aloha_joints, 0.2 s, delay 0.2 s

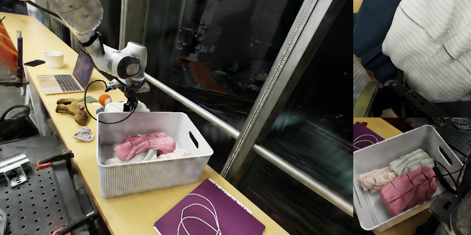R joints 22 46 1 -91 -2 137 66, 638 276 72, 0 0 -100, 66 75 0, 79. Camera 292 -411 548, 60 63 -49, 78 -58 21
[0.386, 0.810, 0.023, -1.582, -0.036, 2.387, 1.148, 0.89]

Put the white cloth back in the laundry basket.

[0.386, 0.810, 0.023, -1.582, -0.036, 2.387, 1.148, 0.39]
